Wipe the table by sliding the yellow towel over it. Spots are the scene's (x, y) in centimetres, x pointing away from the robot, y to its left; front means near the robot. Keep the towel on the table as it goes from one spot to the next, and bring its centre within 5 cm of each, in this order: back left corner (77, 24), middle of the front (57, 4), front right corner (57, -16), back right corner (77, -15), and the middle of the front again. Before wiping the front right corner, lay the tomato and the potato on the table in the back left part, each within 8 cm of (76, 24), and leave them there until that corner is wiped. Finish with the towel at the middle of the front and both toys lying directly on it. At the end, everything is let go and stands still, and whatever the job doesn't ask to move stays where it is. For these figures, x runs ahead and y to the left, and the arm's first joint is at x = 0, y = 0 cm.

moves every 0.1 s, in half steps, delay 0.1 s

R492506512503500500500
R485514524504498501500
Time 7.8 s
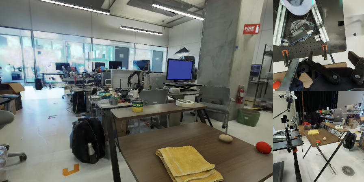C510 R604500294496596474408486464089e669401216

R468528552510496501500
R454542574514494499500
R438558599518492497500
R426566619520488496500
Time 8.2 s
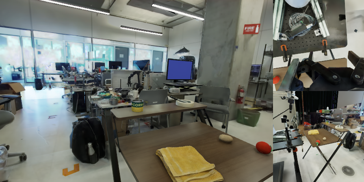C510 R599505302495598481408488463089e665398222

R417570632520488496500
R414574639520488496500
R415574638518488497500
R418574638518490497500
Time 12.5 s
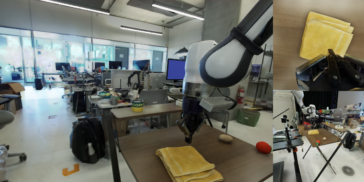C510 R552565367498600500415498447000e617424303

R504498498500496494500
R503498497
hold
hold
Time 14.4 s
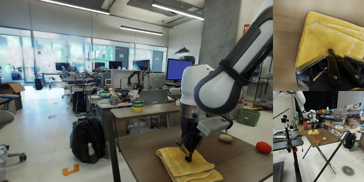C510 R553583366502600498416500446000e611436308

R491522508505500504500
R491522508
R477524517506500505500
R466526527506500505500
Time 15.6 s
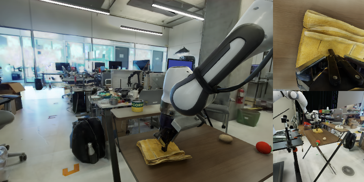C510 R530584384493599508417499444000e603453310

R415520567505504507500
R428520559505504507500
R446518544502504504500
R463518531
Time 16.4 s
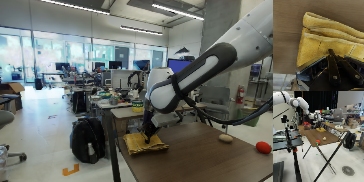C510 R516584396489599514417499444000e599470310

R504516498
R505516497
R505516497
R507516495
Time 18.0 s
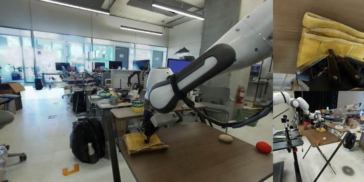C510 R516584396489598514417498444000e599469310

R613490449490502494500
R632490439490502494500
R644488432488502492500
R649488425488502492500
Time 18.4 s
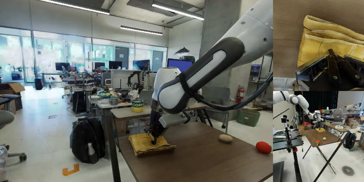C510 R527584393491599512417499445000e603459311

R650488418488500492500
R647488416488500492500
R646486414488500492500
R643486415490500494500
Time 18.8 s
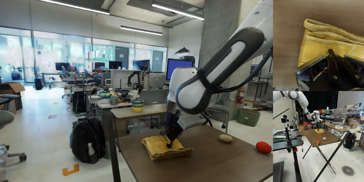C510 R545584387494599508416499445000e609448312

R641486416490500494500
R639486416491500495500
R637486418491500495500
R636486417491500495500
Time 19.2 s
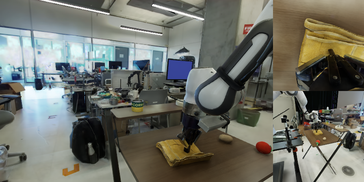C510 R562585380497600505416500446000e615439312

R626486421491500495500
R615486425493498496500
R594486434495498496500
R577488442
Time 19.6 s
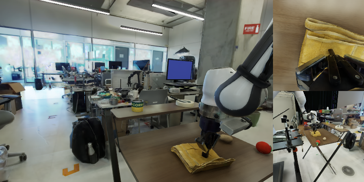C510 R577585374499600501416500446000e620433311

R558488452497498497500
R545488457
R533488465
R526488470
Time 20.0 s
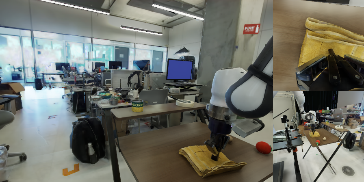C510 R582585370500600500416500446000e622430310

R522488474
R518488476
R518488476
R518488476
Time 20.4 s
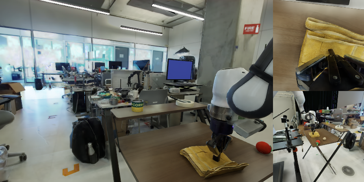C510 R582585370500600500416500446000e622429310

R517488478
R512490484
R504492490
R497494497
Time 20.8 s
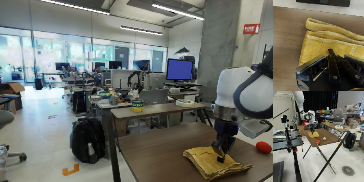C510 R585584367501600500416501445000e623428309

R493496502
R492498503
R493500505
R495500506
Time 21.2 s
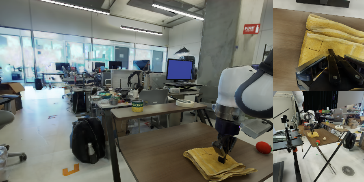C510 R585583366500600500417500445000e624427309

R496500507
R498500506
R498500506
R498500506
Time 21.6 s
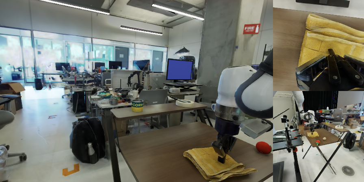C510 R585583366500600500417500445000e624427309

R498500506
R498500506
R497502503
hold
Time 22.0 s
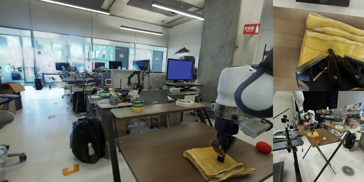C510 R584583367500600500417500445000e624427309

hold
R501504498
R501504498
R501504498
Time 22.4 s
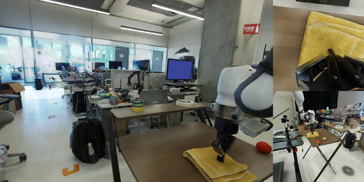C510 R584583367500600500417500445000e624427309

R501504498
R501504498
hold
hold
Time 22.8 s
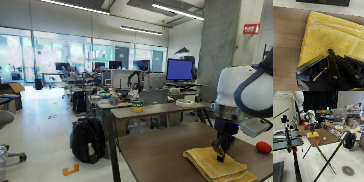C510 R584583367500600500416500445000e624427309

hold
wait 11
R500478500
R500458500
R503430505
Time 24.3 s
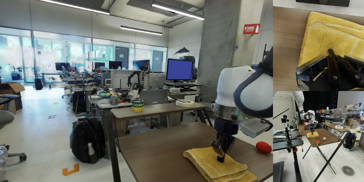C510 R584583367500600500416500445000e624426308

R509404511
R525406527499494502514
R540418540499488502509
R563448565499478502520
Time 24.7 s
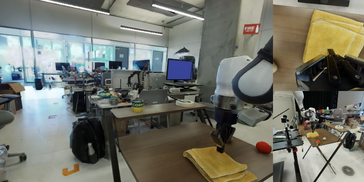C510 R586572372501600500417501444011e628422307

R579472587499474502511
R589490608499470502524
R591500621499466504515
R586506627499466504527
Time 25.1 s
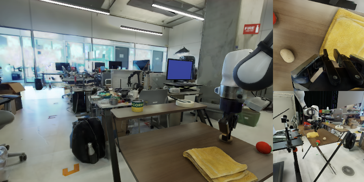C510 R601568386502600500425501434030e635423309

R580510628499466504520
R565512617499468504521
R553510607500470503512
R538510588500474503514
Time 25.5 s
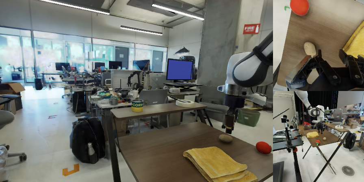C510 R615569403501600500434500425057e643429315

R527508573500478503507
R514506551500482503506
R506504539502486501500
R497502524502490501500
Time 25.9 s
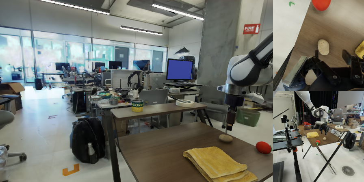C510 R620570412500600499440500420065e645435319

R493500515500492500500
R492498509500492500500
R492496506500492500500
R492496506502494501500
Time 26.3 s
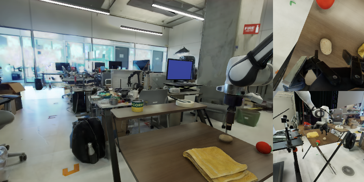C510 R620570413501600499440500420066e646436320

R493496505502494501500
R495498503
R497498503
hold
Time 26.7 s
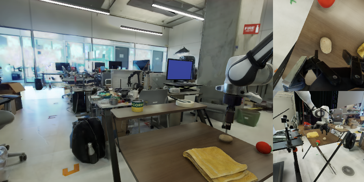C510 R619570413500600499442500418066e646436320

hold
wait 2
R500520506
R501538508
R501562511
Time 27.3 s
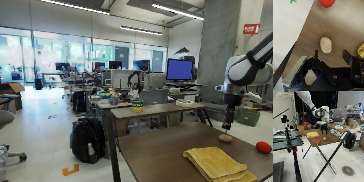C510 R620571414500600499443499418066e646438321

R500582513
R500586516
R500586516
R501568517
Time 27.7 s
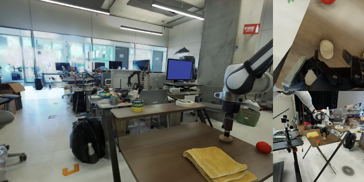C510 R619582413499600497443498418066e645445324

R501550517
R501528517
R503512515
R501502514505500497460
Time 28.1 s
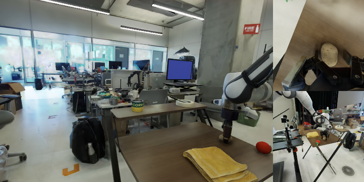C510 R619589414499600497442497418066e645450325

R502498513505500497460
R502498510505500497460
R502500507504500498460
R500500506503500497460
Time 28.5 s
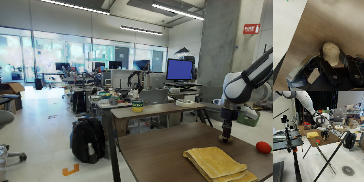C510 R620589415499600499442498418035e645451326

R500500503501500498465
R499484502501500498470
R498468499500500500470
R500440497500502500470
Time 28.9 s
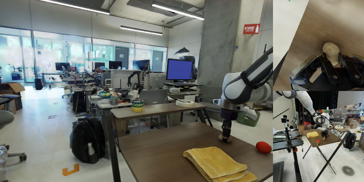C510 R619588416500600500443500418030e644450325

R501416493
R505408485
R505410473
R505426464492502501490
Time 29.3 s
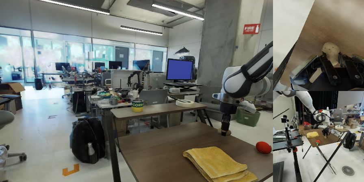C510 R619578419501600503443503418030e644445324

R503442460492502501490
R500464460492502503490
R500478460492502503490
R500486463492502503490
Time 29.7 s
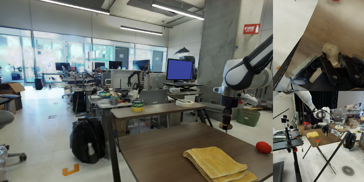C510 R620573419501600503444504417030e644441322

R499488465492502503490
R498486469492504503490
R499486470492504503490
R498484475493502502490
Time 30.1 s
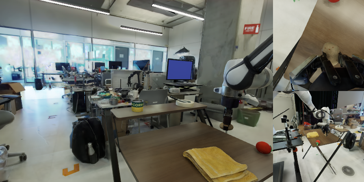C510 R620573417501600502443502418030e644440321

R500488482
R501492490
R501498496
hold
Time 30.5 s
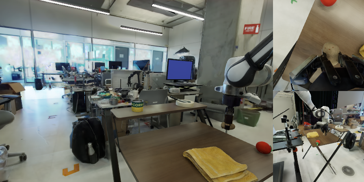C510 R620571414501600500443500418030e645437320

R500504503
R500504503
R499504504
R499504504
R499504504
R499504504
R499504504
R499504504
R486504501
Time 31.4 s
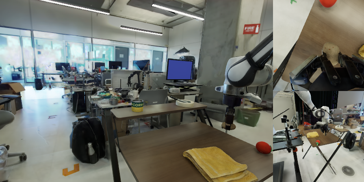C510 R620571414500600499443500418030e645437320

R473504498502502501490
R437504488
R408502478503504503490
R370502467506506502490
R342502459507506504490
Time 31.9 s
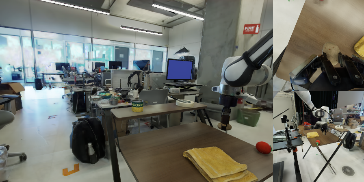C510 R609571411498600499443498418030e641437320

R329502453507508504490
R326500450509508505490
R329500453510510504490
R332500455510510504490
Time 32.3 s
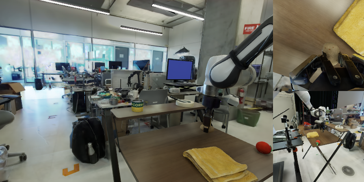C510 R581571403496600501442498418030e631437318

R335502458510510504490
R334504462510510504490
R333506469510510504490
R332508474510510504490
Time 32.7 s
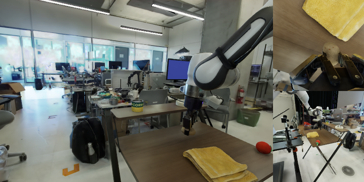C510 R556570393493600503441498419030e619439314

R330510477510510504490
R327510477510510504490
R335512479510510504490
R344516481509510502490
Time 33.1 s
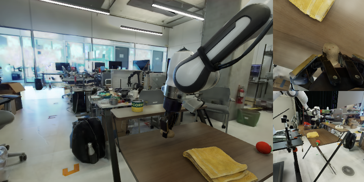C510 R530570386490599507439499421030e608445310

R370536491507510501490
R391554501506508500490
R424578514506506500490
R447596525504506498490
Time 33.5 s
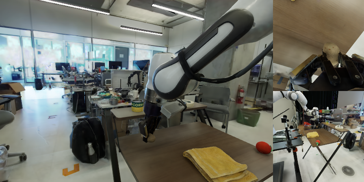C510 R512575382488599508438499422030e600455308

R467590529504506498490
R475576529504506498490
R482546524507504498490
R483522520505504497490
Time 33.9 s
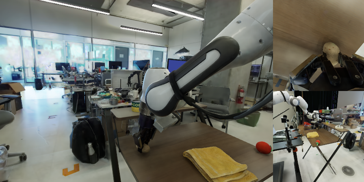C510 R510587384488599508437498423030e597467308

R485504514505502497490
R500500500500500500490
hold
hold
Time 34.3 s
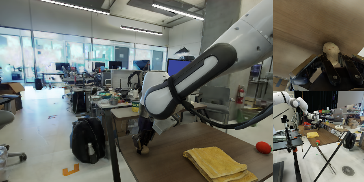C510 R509588384488599508436499423030e597470308

hold
R500502497500500500526
R500502497500500500526
R500502497500500500526
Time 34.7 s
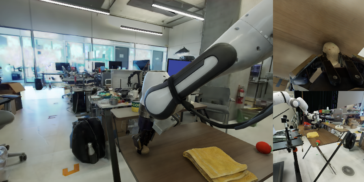C510 R510588384488599508436498423037e597470308

R500502497500500500519
R498500499500500500510
hold
hold
